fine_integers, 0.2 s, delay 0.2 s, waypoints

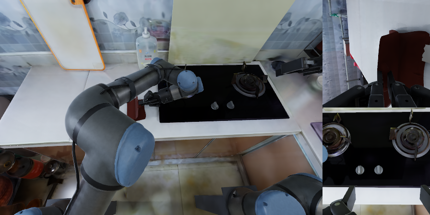R 379 -449 374, 48 0 -88, 0 -100 0, 88. L 491 59 59, -5 92 -39, 1 -39 -92, 9. Camera 69 -3 701, 52 -6 -85, -6 -100 3
37938,-44940,37398,-30401,-26,-7846,8760,49050,5867,5924,-19728,-417,389,874

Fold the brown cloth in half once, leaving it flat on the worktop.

37938,-44940,37402,-30401,-25,-7847,8760,49164,5630,5952,-19852,-401,367,2949
